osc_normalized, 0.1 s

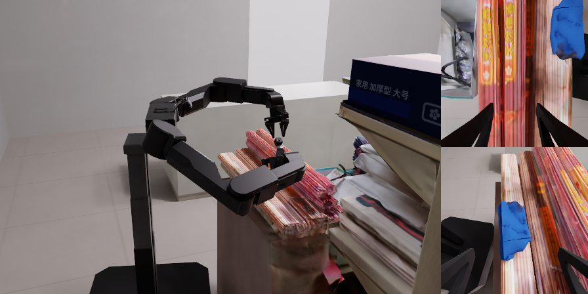R 562 -108 -140, -16 82 -55, 98 19 0, 99. L 643 188 -96, 8 -33 -94, -97 -24 0, 50. Base. Camera 204 -1620 516, 8 94 -34, 100 -9 0

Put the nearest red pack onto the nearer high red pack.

[-0.004, -0.010, -0.015, -0.005, 0.009, -0.002, -1.00, 0.000, 0.000, 0.000, 0.000, 0.000, 0.000, -0.02, 0.000, 0.000, 0.000]
